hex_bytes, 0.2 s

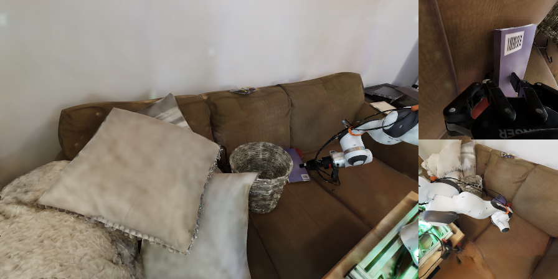R 603 827 929, -87 46 18, -49 -77 -40, 38. Camera 864, 3 57 82, 100 -5 0

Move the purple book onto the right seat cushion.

7E98E876D7F67F8801FFF
